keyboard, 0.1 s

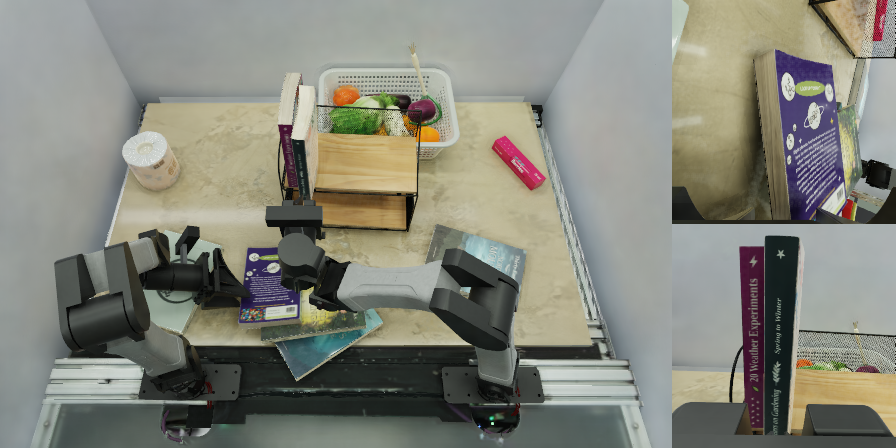R -62 749 469, 1 -2 100, 100 -3 -1, 8. L -208 913 321, 82 54 16, 54 -84 9, 54. Camera 959, 0 87 49, 100 0 0

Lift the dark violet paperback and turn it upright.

R> r1 w6 e1 L> d7 f3 w1 x1
